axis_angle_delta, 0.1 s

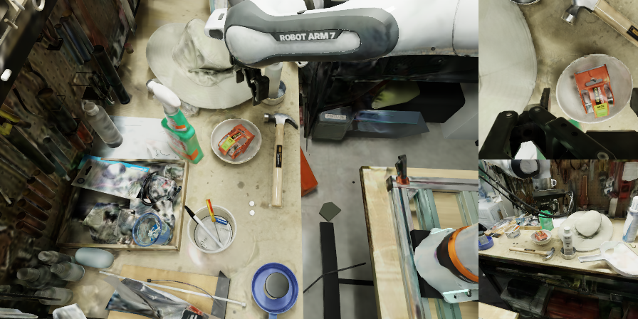R 529 -336 176, -1 5 -100, -53 84 4, 82. Camera 508 162 790, 4 -45 -89, -100 -8 -1

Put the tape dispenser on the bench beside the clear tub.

position: 1.3 3.1 -1.0; rotation: -0.26 -0.07 0.96 9.3; gripper: 8.2
